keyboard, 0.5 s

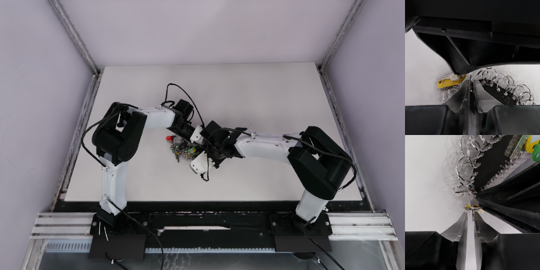R 33 809 388, -30 93 24, -65 -38 66, 3. L 8 812 396, 84 38 -39, -48 18 -86, 2. Camera 853, -3 87 49, 100 3 0

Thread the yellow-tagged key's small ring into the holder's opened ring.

R> x3 L> a1 r2 w2 k1 l1 x2
